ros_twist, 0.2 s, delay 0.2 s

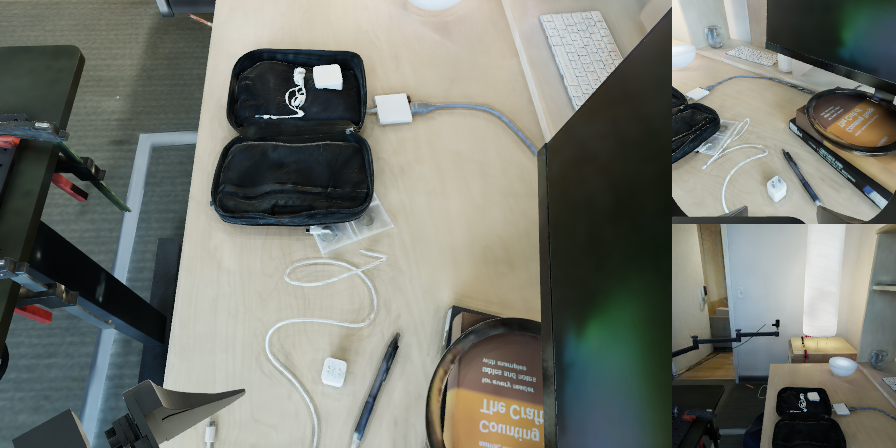R 501 -307 143, 80 52 -31, 54 -84 -1, 59. Camera 567 -324 542, 4 46 -89, 100 -7 1

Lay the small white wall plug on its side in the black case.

twist: {linear: {x: 0.007, y: 0.008, z: -0.048}, angular: {x: 0.00, y: 0.02, z: 0.00}}
gripper: {position: 0.059}
